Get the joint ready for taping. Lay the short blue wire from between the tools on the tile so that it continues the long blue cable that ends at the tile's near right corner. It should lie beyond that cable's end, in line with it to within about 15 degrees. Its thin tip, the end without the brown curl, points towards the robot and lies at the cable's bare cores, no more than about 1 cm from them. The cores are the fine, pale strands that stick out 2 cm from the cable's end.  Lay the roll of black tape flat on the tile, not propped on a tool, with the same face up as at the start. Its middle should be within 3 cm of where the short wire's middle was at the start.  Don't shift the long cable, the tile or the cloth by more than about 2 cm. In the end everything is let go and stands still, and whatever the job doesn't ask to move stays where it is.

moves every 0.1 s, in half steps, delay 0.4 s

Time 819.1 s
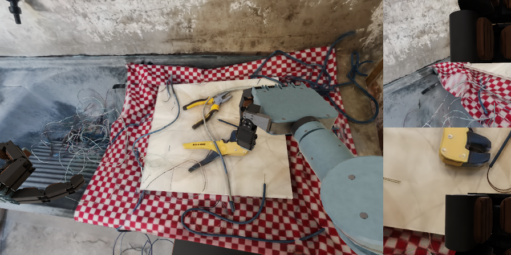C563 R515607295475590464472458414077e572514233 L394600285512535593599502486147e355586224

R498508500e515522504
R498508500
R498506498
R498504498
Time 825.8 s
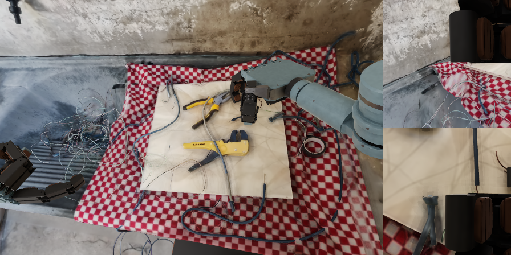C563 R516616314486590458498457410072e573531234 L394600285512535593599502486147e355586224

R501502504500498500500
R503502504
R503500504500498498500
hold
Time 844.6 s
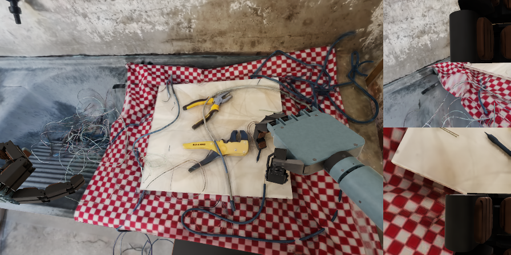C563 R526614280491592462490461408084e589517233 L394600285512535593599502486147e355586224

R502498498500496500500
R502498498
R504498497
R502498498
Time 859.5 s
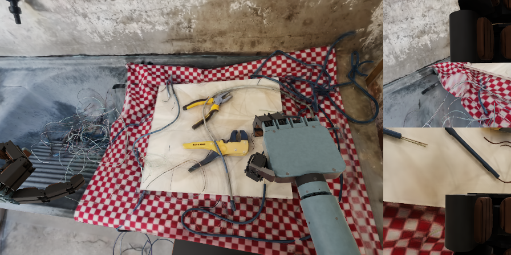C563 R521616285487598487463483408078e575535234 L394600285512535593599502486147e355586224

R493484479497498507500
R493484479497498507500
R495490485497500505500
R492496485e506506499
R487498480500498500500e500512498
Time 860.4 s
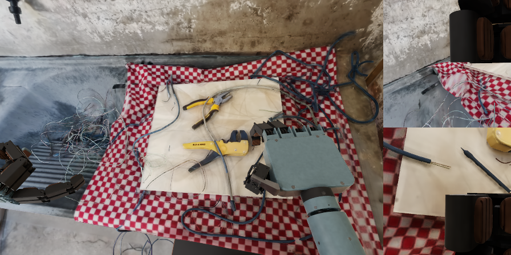C563 R518612278481597484466478409078e577533234 L394600285512535593599502486147e355586224

R490500485
R488504490
R482510487500498500500e499526496
R479512483e499530496
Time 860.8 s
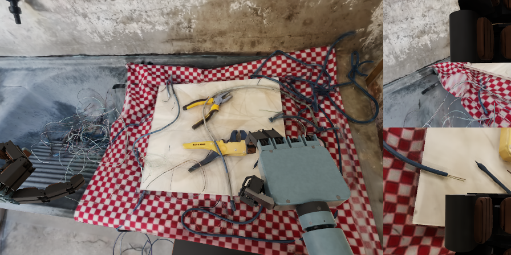C563 R515611273481597484466478408078e575534234 L394600285512535593599502486147e355586224

R479510485498498500500
R481510485
R488506490
R493512495e505526495
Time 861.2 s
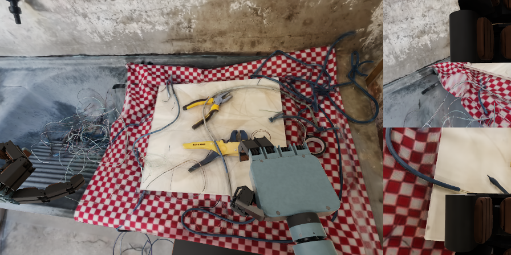C563 R511612269481597483468478408078e572538233 L394600285512535593599502486147e355586224

R496518499e509532494
R498520498
R498510498
R500508500
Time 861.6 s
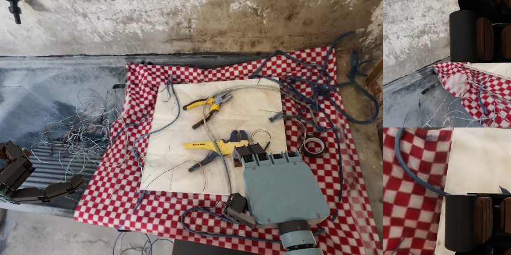C563 R508614267482597482469477408078e571541232 L394600285512535593599502486147e355586224

R500510500
R505506495e514518496
R509502492e518516497
R509502494
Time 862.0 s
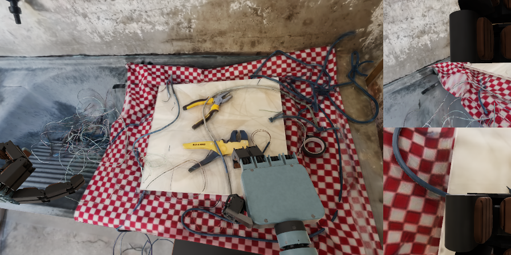C563 R508617267481597482468477408078e572545231 L394600285512535593599502486147e355586224

R507500495
R507500495
R507500495
R508500497
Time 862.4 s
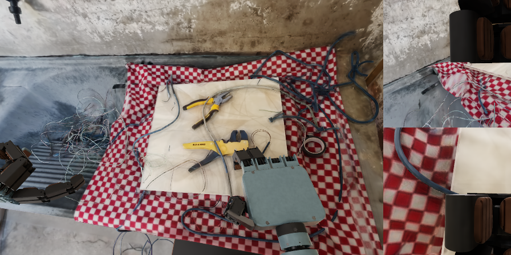C563 R508618266481597483469477408078e573548231 L394600285512535593599502486147e355586224

R506500497
R506500497e512510498
R506500497e514510498
R506502497
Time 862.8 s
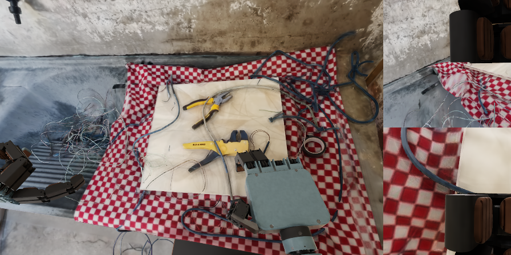C563 R510618265481597482469477408079e574548231 L394600285512535593599502486147e355586224

R506500499
R504500497
R504500497
R504500499
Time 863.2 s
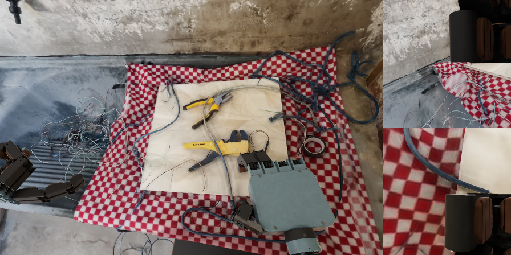C563 R511618265481597483469477408079e576549231 L394600285512535593599502486147e355586224

R506500499
R506500497
R506500497
R506500499
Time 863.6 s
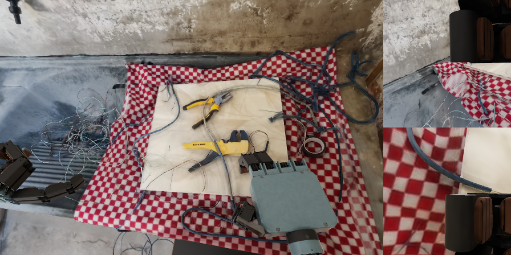C563 R512618264481597482469477408079e577549231 L394600285512535593599502486147e355586224

R504502499
R504502499
R502500500
hold
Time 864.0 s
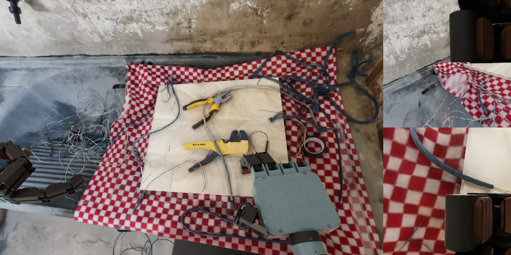C563 R512618264481597482469477408079e577549231 L394600285512535593599502486147e355586224

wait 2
R498496500
R496490499
R498480500
R500474502
R500472502
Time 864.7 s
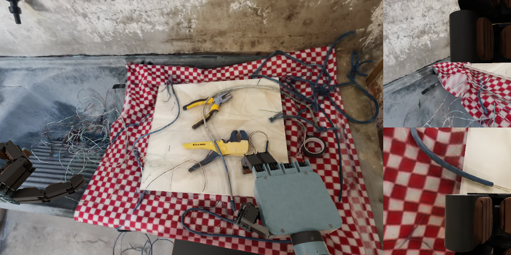C563 R513618264481597482469477408079e578548231 L394600285512535593599502486147e355586224

R501472504
R501472504
R501472504
R501476504
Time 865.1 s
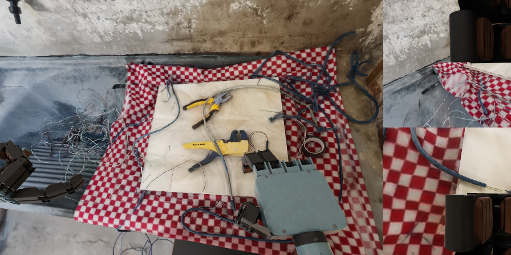C563 R513614264482597482469477408079e578546232 L394600285512535593599502486147e355586224

R500488502
hold
hold
hold
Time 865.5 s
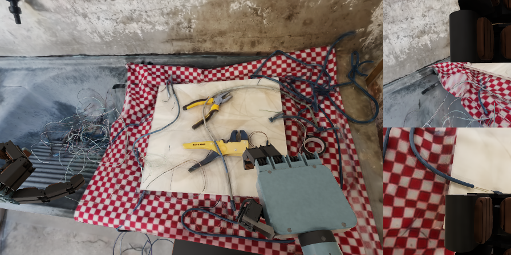C563 R513608264482597482469477408079e579542233 L394600285512535593599502486147e355586224

R516504510502500498500e506492501
R554516536509502492500e515474506
R604524568514504484500e522454509
R642516593517506477500e528438508
R658496602519510477500e527434506
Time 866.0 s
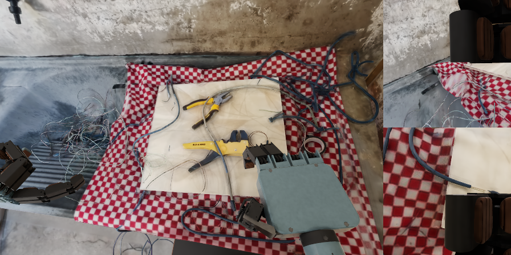C563 R514607265482597483469477408079e579539233 L394600285512535593599502486147e355586224

R640480591517510481500e521442503
R592478558512506488500e512462500
R536488523505502495500e506484499
R505498503
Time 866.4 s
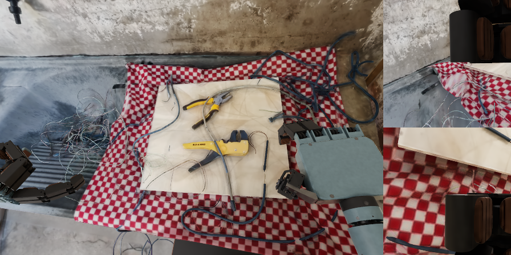C563 R538611280492599493463491408079e584530234 L394600285512535593599502486147e355586224

hold
hold
hold
R498508500498510498488
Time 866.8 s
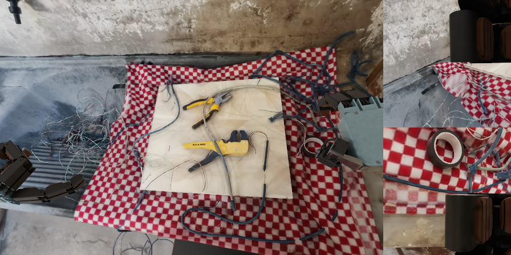C563 R554608291500600500459500409078e587523234 L394600285512535593599502486147e355586224

R496516499495520495488
R493516497495518497500
R493516497498516498500
R496516499497518496500
R494514499497516496500
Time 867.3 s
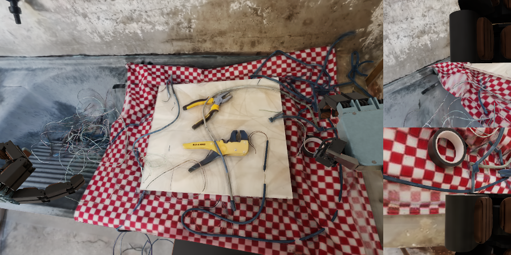C563 R554609291501600499454500411068e585525235 L394600285512535593599502486147e355586224

R494512499498512498500
R496512499498512498500
R498510498498512498500
R496510499498510498500
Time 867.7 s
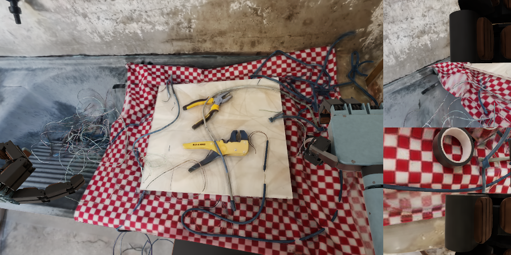C563 R554612290504600496442499418066e580529234 L394600285512535593599502486147e355586224

R496508499498510498500
R496508499498508498500e499520496
R498508498498508498500e502522498
R500506498498506500500
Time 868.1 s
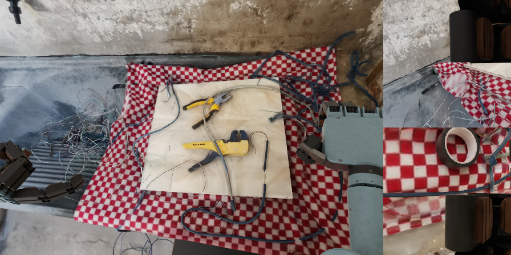C563 R553615290505600494435499424066e576533234 L394600285512535593599502486147e355586224

R498506500500504500500
R498506500500506498500
R498504498498506498500
R498504498500506500500
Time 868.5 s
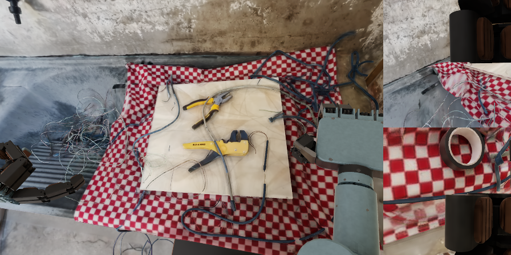C563 R552616290506599492431499428066e574536233 L394600285512535593599502486147e355586224

R500504500e504518497
R498506500498504498500e506518497
R500506498498506500500
R498506498500506500500
